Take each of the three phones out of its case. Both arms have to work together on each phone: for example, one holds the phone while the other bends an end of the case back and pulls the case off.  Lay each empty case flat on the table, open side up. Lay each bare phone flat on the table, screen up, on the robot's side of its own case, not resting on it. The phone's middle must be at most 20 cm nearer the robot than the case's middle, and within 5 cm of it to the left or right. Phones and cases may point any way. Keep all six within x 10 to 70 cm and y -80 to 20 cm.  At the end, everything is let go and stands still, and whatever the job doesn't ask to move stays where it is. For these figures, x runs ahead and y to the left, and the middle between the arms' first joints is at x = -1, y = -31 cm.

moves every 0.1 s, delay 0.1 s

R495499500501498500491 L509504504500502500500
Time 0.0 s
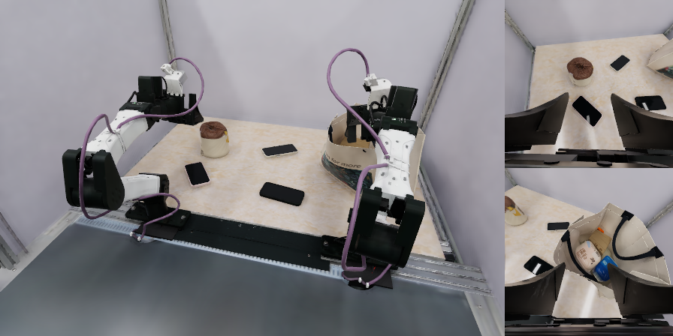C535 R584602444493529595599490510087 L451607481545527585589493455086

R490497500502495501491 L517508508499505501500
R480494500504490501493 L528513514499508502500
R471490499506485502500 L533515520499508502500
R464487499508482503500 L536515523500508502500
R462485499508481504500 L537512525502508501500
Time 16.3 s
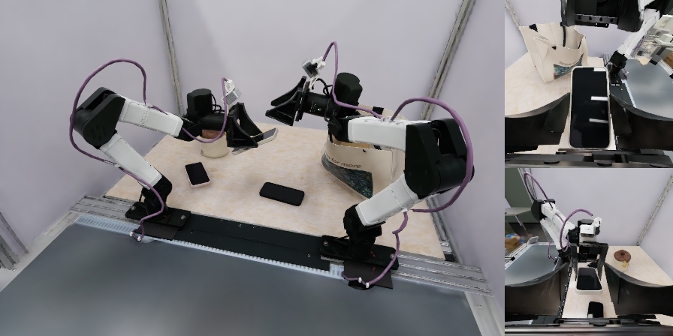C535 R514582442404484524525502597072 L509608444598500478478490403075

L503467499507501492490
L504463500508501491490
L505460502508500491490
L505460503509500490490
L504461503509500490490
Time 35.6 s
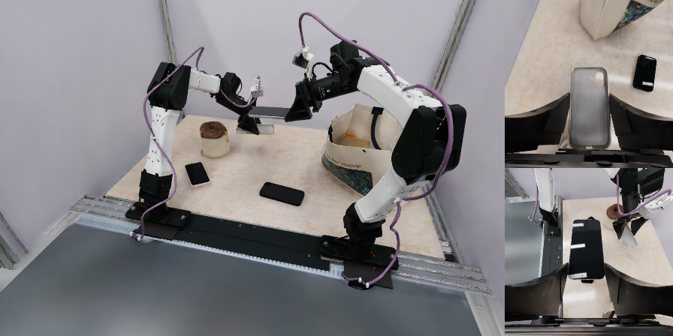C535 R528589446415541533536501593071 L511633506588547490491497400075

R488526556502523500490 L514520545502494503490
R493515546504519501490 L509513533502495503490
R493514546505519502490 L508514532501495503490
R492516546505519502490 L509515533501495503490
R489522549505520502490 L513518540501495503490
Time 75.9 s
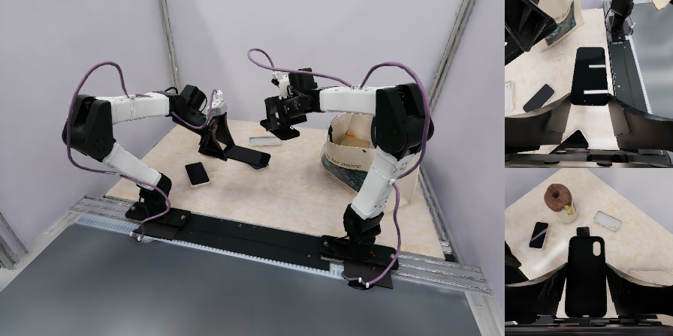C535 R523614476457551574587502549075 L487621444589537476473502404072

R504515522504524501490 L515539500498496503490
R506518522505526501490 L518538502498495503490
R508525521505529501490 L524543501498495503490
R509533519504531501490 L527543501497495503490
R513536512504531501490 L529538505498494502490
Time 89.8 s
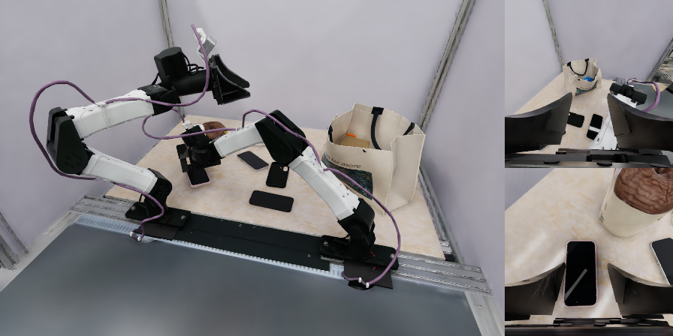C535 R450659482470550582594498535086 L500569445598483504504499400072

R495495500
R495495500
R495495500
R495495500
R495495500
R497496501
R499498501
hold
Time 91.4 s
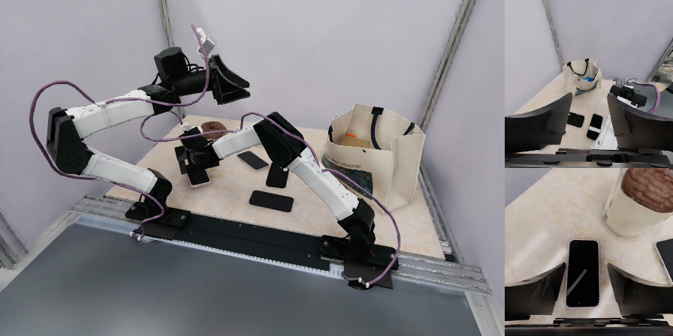C535 R449661481469550581593497537086 L500569445598483504504499400072

R496502499501501503500
R498505499
R500510499
R499509499
R499506499
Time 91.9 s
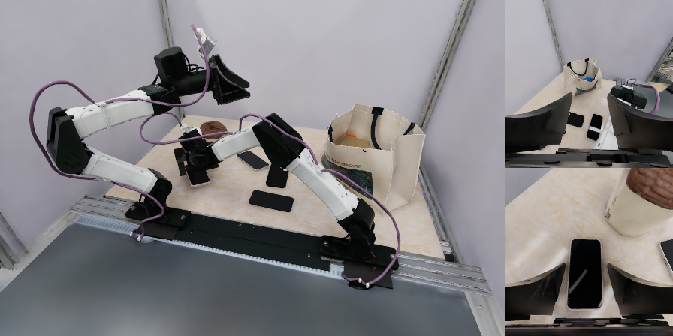C535 R448662481469549581593498537086 L500569445598483504504499400072

R500503499
hold
hold
hold
hold
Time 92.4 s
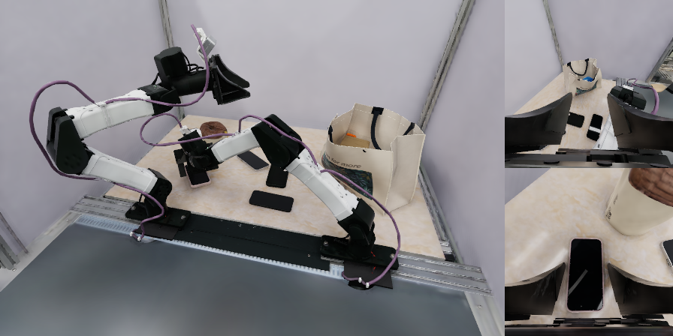C535 R447663481469549581593498537086 L500569445598483504504499400072

R501502498
R502502498
R502501499
R502500500
R502498501
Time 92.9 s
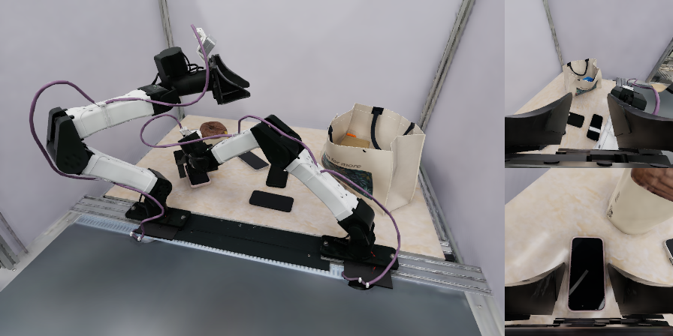C535 R447664480468549581593499537086 L500569445598483504504500400072

R501497502
R501497502
R501497502
R501497502
R501500502
R501503501
R500506501
R501509501
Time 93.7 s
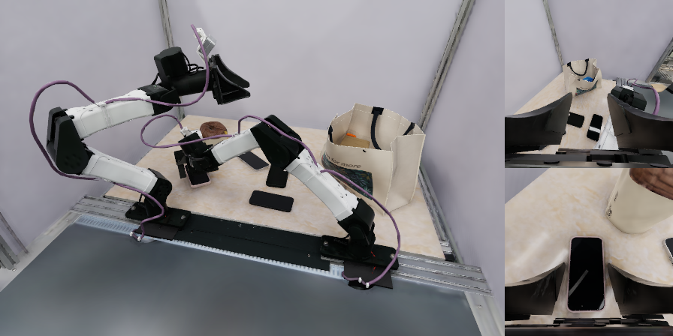C535 R447664480469549581593499536086 L500569445598483504504500400072

R501509501
R502512501
R502515500
R502517500
R502518500
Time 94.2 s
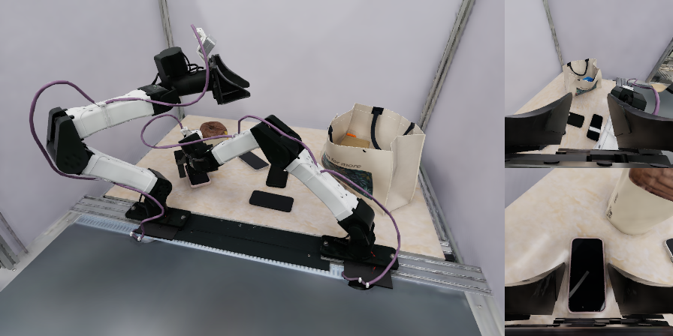C535 R447664481468547582593500536086 L500569445598483504504500400072

R503517500
R503515500
R502512500
R502512500
R502512500
R502511500
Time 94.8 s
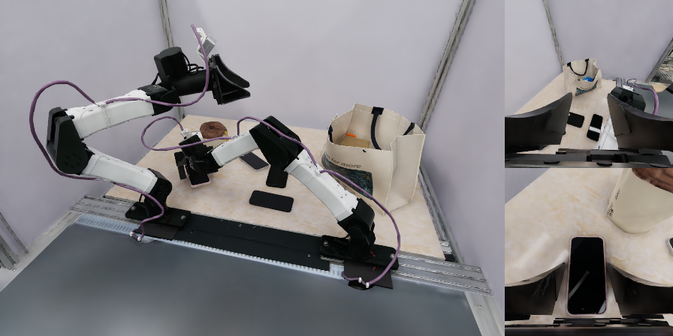C535 R447666481468548582593500536086 L500569445598483504504500400072

R501507500
R501507498
R502507498
R501507498
R502507498
R501507498
R501507498
R501507498
R501507498
R501506498
R501507498499499498474
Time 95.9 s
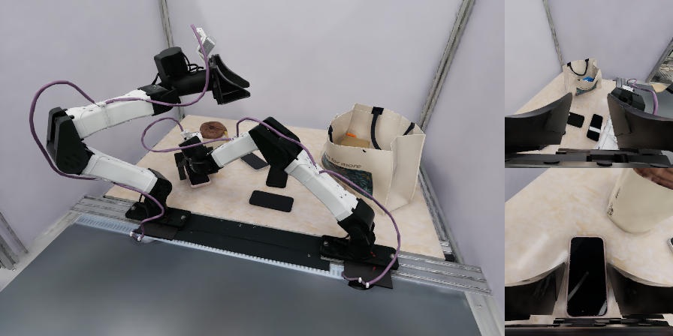C535 R447666481468547582593500536086 L500569445598483504504500400072

R501506498499499498474
R501506497499499498480
R501506497499499498486
R502506498499499498486
R502506498499499498486
R502501499499500499490
R500497499500500500490
R499484500501500502490
R497471502502500504490
R497462503503500506490
R497454504504499507490
R499443504504499509490
R500432504505499510490
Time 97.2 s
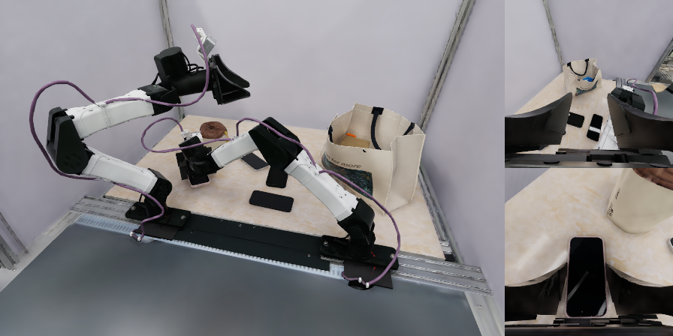C535 R447666481468547582593500536075 L500569445598483504504500400072

R506420505505498513490
R503420507506499513490
R500421510508500514490
R494421515510502515490
R492422515511503516490
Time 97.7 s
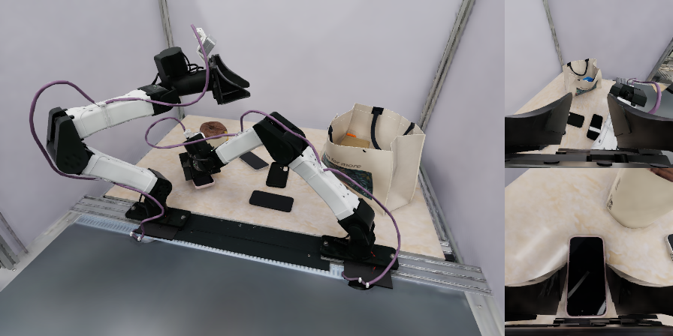C535 R450666478466552578592500540075 L500569445598483504504500400072

R492422515511503516490
R492422515511503516490
R491423515511503516490
R491426515511503516490
R497423514510501516490
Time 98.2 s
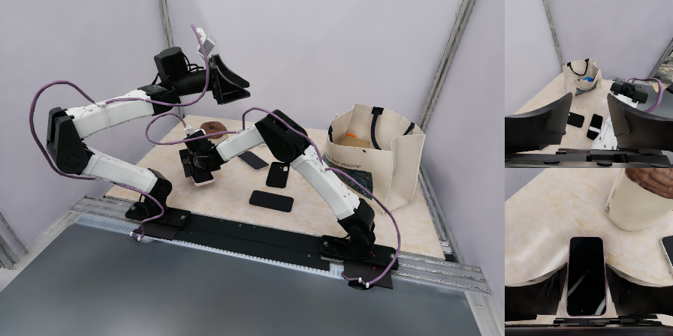C535 R450662478465551579592501540075 L500569445598483504504500400072

R509428509508499515490
R521438504506497513490
R518459501503496509490
R519470498502494508490
R520478493502491507490
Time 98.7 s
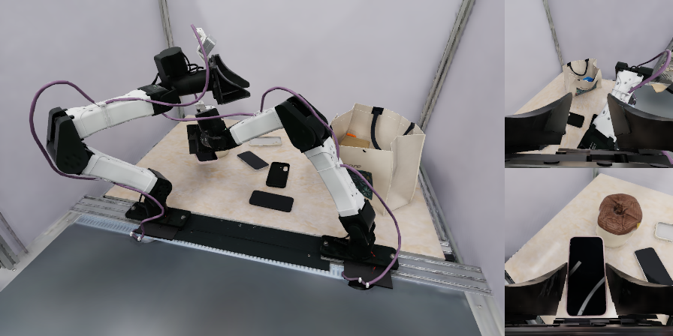C535 R456637482459538583591513539075 L500569445598483504504500400072

R518487489501491505490
R522481489501490506490
R522471492503489509490
R526470489503488509490
R529468488504487509490
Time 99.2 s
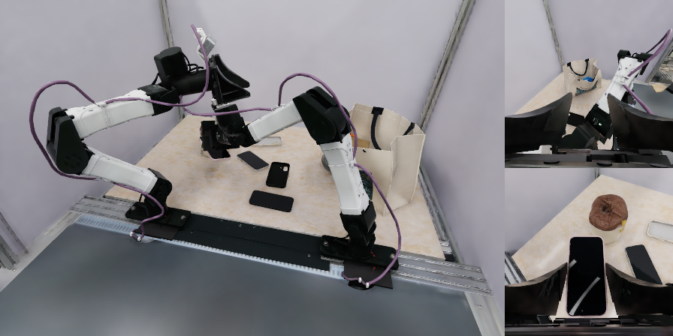C535 R468634479452537579588518545075 L500569445598483504504500400072

R528468488505486510490
R527471485505485509490
R515480487504487507490
R514480486505486507490
R516480484506485507490
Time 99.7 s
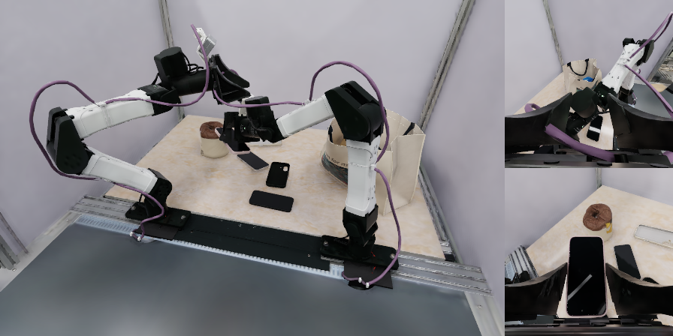C535 R483624476442530576582524552075 L500569445598483504504500400072

R524482479506483507490
R517482485505487506490
R515477483507486507490 L501502499500501500500
R514478479508484507490 L503504499500503500500
R522483473508482506490 L504506498500504500500
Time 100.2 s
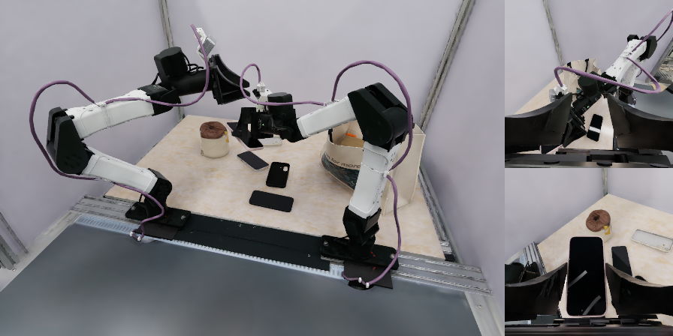C535 R493618472434524571575528560075 L500569445598483504504500400072

R516487480506485505490 L504506499499503501500
R514484478508484505490 L507513499498506501500
R512486473510482505490 L511519498498508502500
R520491466510480504490 L514524497498511502500
R514493473508484503490 L511522498497509502500
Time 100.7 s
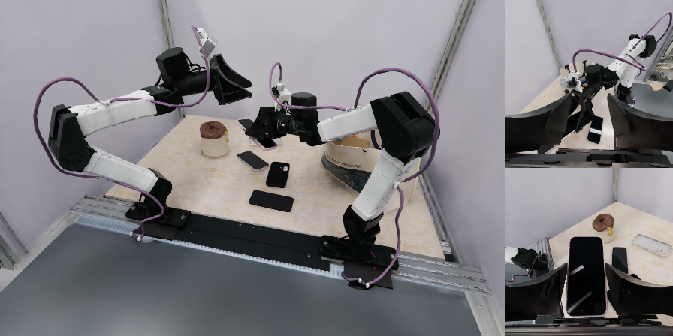C535 R505613464423514563564528572075 L502570445598482499499502400072

R511491471511482504490 L511522496497510502500
R510494466512480503490 L510519494498512500500
R513501465511480502490 L510519493499512500500
R513502463513479501490 L512522494498512501500
R509501462516477502490 L511521494498512501500
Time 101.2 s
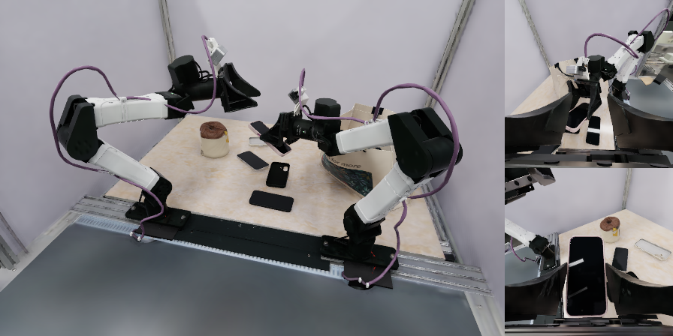C535 R515610454415504552552522583075 L507576444598483487487500401072

R503503465516476501490 L507516493499510500500
R500502470515478500490 L505513493499508500500
R494490478514481499490 L501510494499505501500
R492484483512484499490 L499506494499503500500
R493487488508488498490 L499506495498502501500
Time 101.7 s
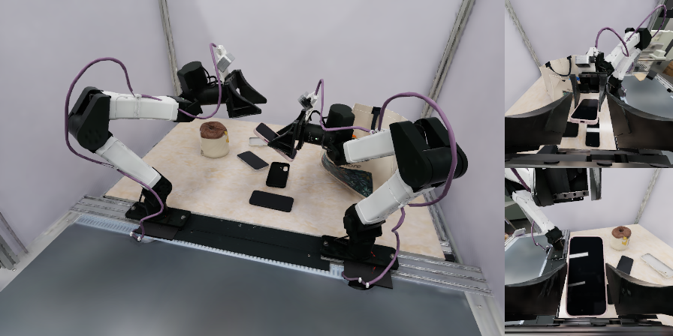C535 R517608444406494534533509594075 L511580443596483478477500403072

R493485494505492499490 L500507496498502502500
R493484499503494499490 L500509497497502502500
R493486501500496498490 L500509497497502502500
R493490501499496498490 L500508498497501502500
R493493500498496498490 L500507499498501502500
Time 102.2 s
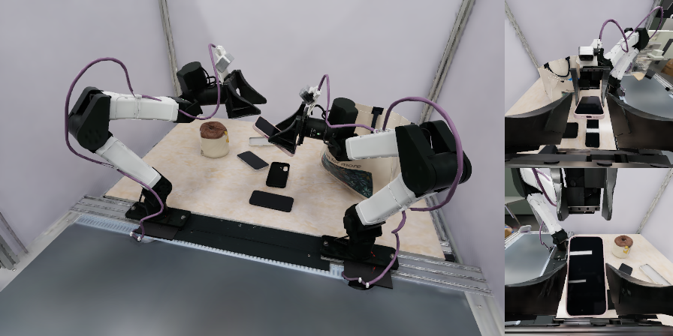C535 R517601442404492528528501596075 L510581443596483476476500403072

R493497501497496498490 L500503499
R492497501497496498490 L500502499
R492494500497497498490 L500502500
R492495500498497498490 L501502500
R493497500498497498490 L500502501
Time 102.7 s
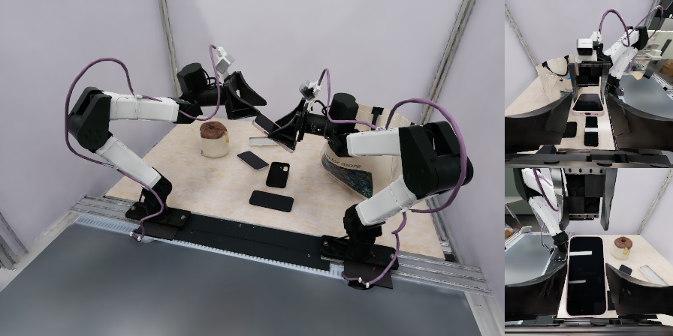C535 R516599441404492527527501596075 L510582442596484476475499403072

R494500502498498498490
R494502504497498498490
R494502504498498498490
R494501504498498498490
R495501504
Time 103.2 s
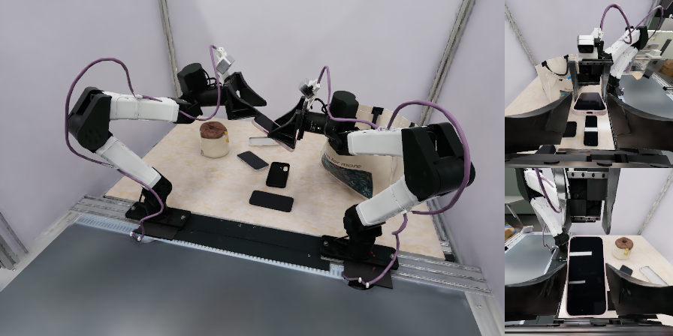C535 R516597441404492526526501596075 L510582442596484476475498403072

R496505503497499499490
R498506501
R499504500
hold
hold
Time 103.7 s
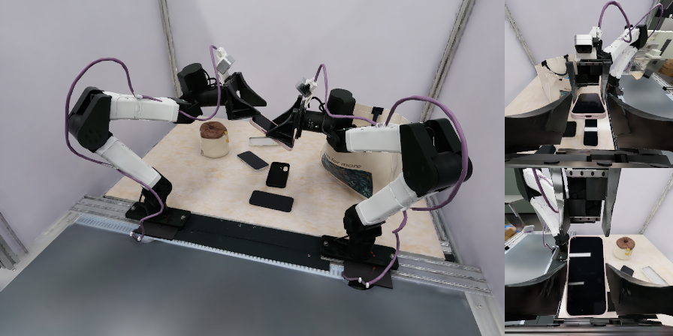C535 R514598442403494525525502597075 L510582442596484476475498403072

hold
L500502501499499499500
L501503502
L502508502
L503508502500498497500
L502508502500498497500
L501506502501498496500
L500507503
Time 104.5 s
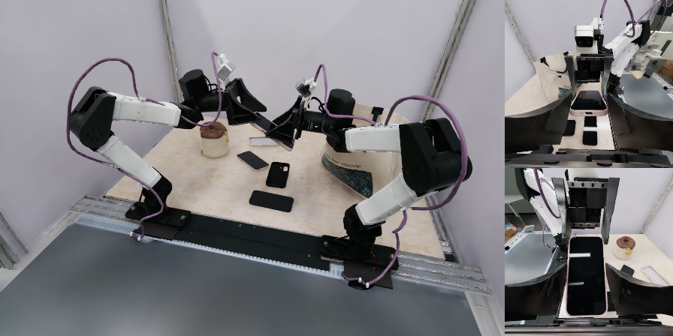C535 R514598442403494525525503597075 L511586443596484476475497403072

L499510503
R501498499 L497511504
R501497499 L495511505
R500497499 L496509504
R500497499 L496508504
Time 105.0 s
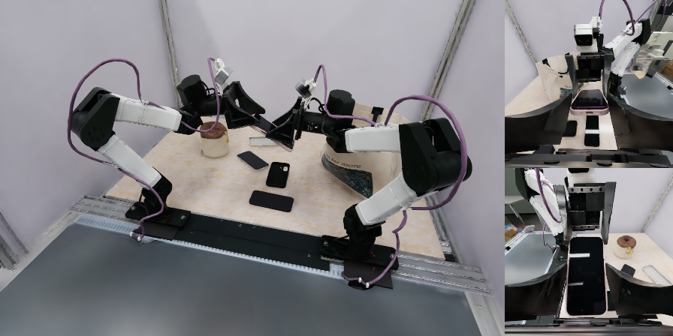C535 R514599442403495526525504597075 L509589443595481477476499403072

R500497499 L495508504
R500497499 L495509504
R500497498 L494509504
R500498498 L494509504
R501498499 L495508504
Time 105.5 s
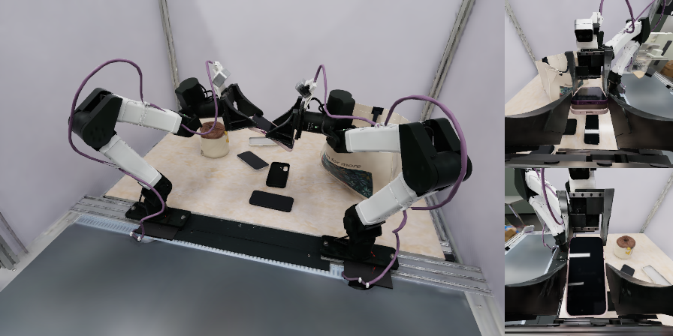C535 R514599442404494526526504597075 L508591444595481476476499403073

R500498499 L497506503
R500498498 L498504503
R500499498 L498504503
L499504503
L499505504
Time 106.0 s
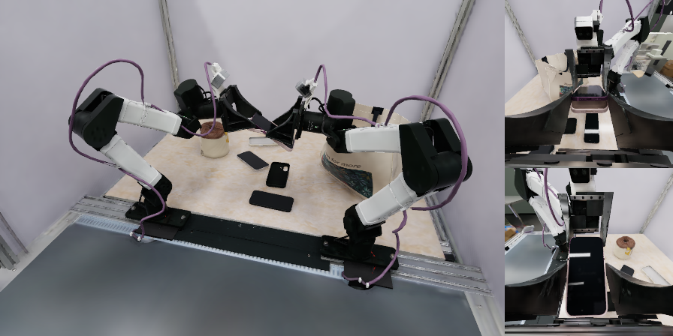C535 R515598442404494526526503597075 L507591444595481476475499403073

L499504504
L499503503
L500502502
L500501502
hold
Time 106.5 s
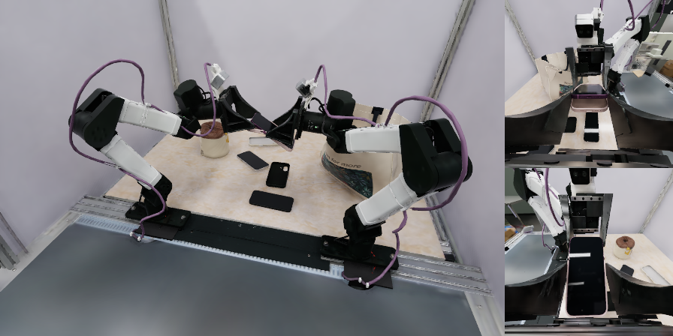C535 R515598442404494526526503596075 L506592444595481476476498403073

hold
R500499499500499497490 L500501501500499503500
R500499499499499495490 L500502501501500505500
R500498499498499491490 L500504502502500508500
R500493500499498489490 L500502502504500510500
R500489501499498487490 L501499502507500511500
R499490500499498486490 L502500500507500512500
